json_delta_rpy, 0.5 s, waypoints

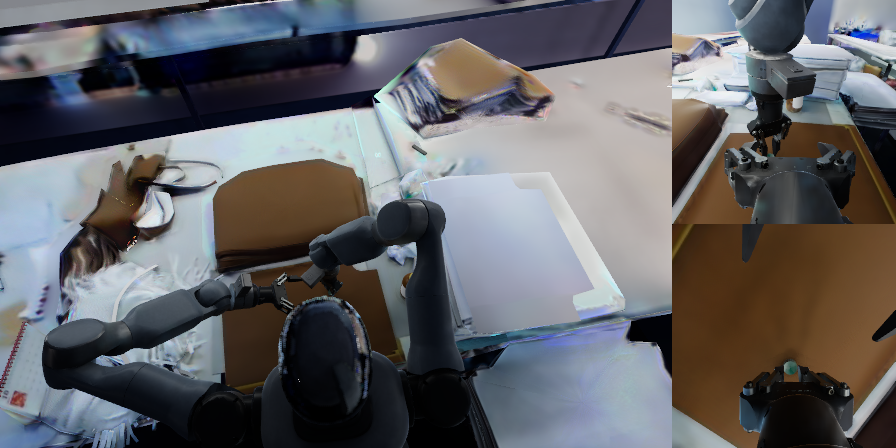R 440 -23 21, 4 -2 -100, 77 64 1, 21. L 388 50 145, 15 -88 -46, -98 -17 1, 93. Camera -139 -14 1284, 56 -4 -83, -10 -99 -3

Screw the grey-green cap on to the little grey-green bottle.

{"right": {"position": {"x": -6.2, "y": -11.0, "z": 36.7}, "grip": 0.00}, "left": {"position": {"x": 8.8, "y": 42.9, "z": -8.3}, "rotation": {"roll": 0.1, "pitch": 0.0, "yaw": 16.7}, "grip": 0.64}}
